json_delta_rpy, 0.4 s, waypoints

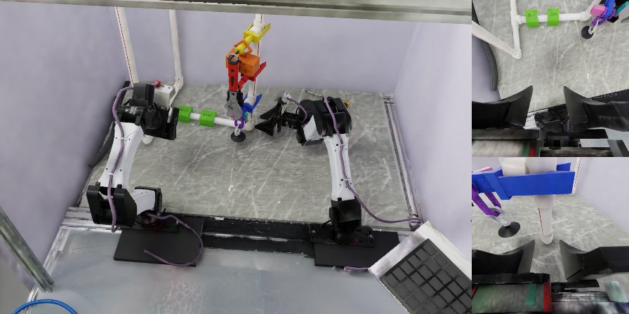R 464 -24 60, 25 97 -1, 97 -25 -1, 57. L 201 277 232, 70 -16 -69, -23 -97 -1, 69. Camera -740 -45 1165, 67 7 -74, 9 -100 -1

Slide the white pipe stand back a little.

{"right": {"position": {"x": 7.3, "y": 29.5, "z": 3.8}, "rotation": {"roll": 0.3, "pitch": -0.9, "yaw": 0.3}, "grip": 0.65}, "left": {"position": {"x": -0.1, "y": 0.1, "z": 0.1}, "rotation": {"roll": 0.0, "pitch": 0.1, "yaw": -0.1}}}
